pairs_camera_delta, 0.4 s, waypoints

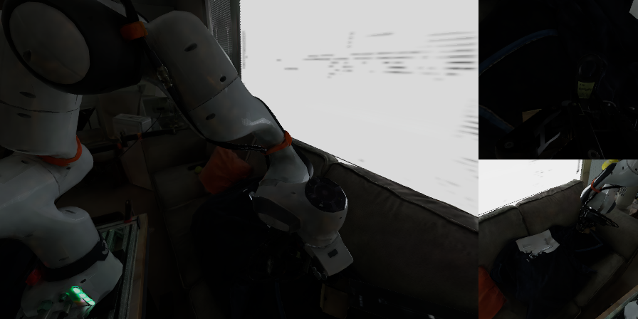R 198 294 578, 14 69 71, 38 -70 61, 18. Camera 969, -2 -89 -46

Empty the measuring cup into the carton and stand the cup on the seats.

position x=+17 y=+6 z=-29 rotation rx=+18.0 ry=-1.8 rz=+11.4 grip=-18
